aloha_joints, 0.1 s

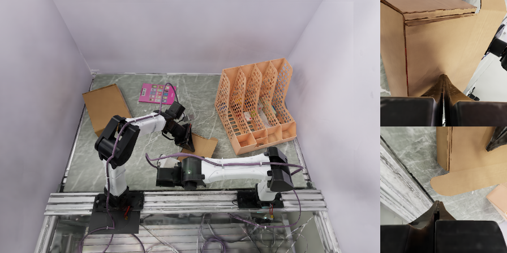R joints 88 100 85 -68 25 19, 75 4 134, 44 8 -90, 84 -40 37, 0. L joints -35 108 67 -27 41 -32, 226 -12 65, -15 -70 -70, -13 -69 72, 0. Camera -183 45 949, 51 -5 -86, -2 -100 4
[-0.615, 1.892, 1.166, -0.471, 0.707, -0.559, 0.00, 1.533, 1.753, 1.477, -1.187, 0.443, 0.328, 0.00]

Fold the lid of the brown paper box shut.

[-0.615, 1.892, 1.166, -0.471, 0.707, -0.559, 0.00, 1.532, 1.759, 1.474, -1.230, 0.479, 0.333, 0.00]
